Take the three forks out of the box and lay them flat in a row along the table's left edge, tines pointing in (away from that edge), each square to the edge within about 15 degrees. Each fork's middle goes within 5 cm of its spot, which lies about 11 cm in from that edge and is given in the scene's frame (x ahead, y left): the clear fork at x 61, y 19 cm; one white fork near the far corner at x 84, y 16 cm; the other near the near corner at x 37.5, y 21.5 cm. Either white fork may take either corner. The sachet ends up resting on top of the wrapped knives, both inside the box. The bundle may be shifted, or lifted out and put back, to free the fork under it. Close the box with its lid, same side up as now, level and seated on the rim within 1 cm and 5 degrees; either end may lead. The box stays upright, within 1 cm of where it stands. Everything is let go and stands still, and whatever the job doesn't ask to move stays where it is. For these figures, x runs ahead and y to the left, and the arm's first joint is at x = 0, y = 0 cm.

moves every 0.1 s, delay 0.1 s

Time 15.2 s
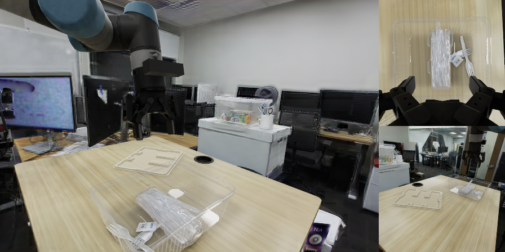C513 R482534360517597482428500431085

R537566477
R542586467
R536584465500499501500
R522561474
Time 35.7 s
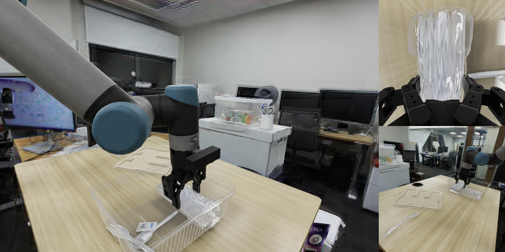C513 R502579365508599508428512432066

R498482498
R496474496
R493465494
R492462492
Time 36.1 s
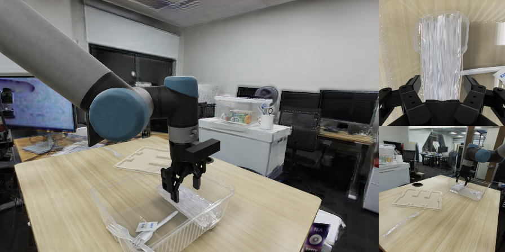C513 R501572364508599508428512432068

R492460491
R492460490
R495474493
R498487496
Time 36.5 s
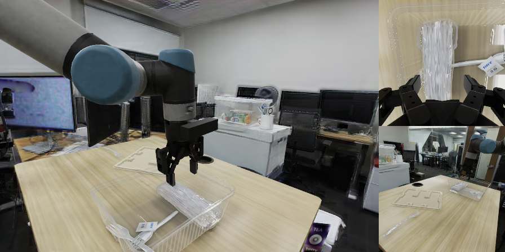C513 R499559362508599508428512431068

R500498498
R500499498
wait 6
R498503498500502500500
R494511492500509501500
R487523483500518501500
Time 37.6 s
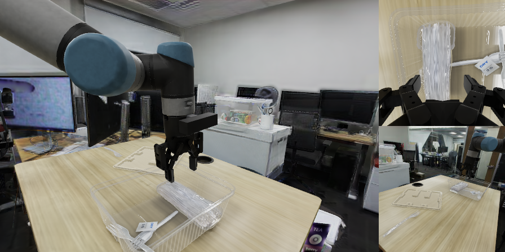C513 R498558360509599508427512433068

R480533475499526502500
R475538471499531502500
R471539469499534503500
R469537470499534502500
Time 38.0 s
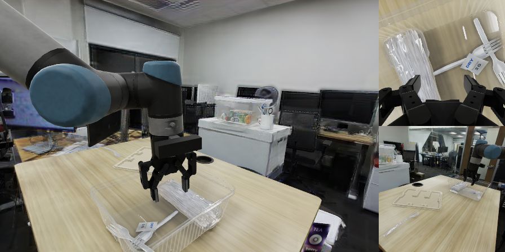C513 R491569352508600505409509459068

R470533474499531502500
R475526480499525501500
R483516487499516500500
R492507494499507500500
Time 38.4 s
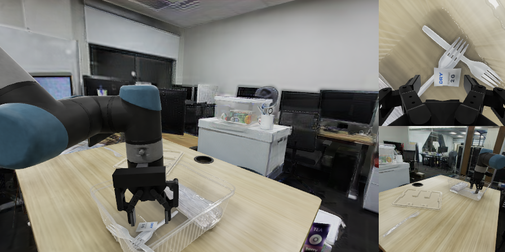C513 R481580344507600501401507491068

R498501498
hold
hold
hold
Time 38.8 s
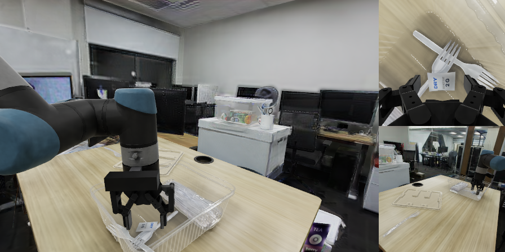C513 R479582342507600500400507497068

R501500500500500500460
R501500500500500500460
R501500500500500500460
R500500500500500500460
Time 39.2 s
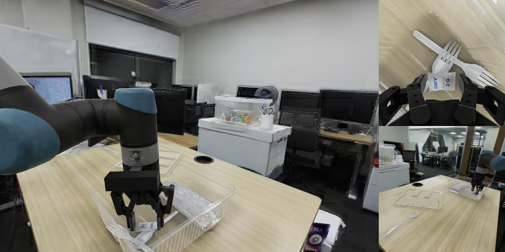C513 R479582342507600500400507497046

R500499500500500500461
R500499500500500500461
R500499500500500500461
hold
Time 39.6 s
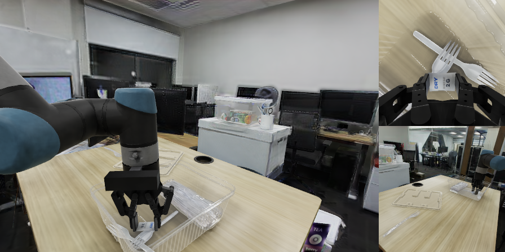C513 R479581342506600500400506497039

R500495500
R500492500
R502482502
R504474503
R512465510
R518463517
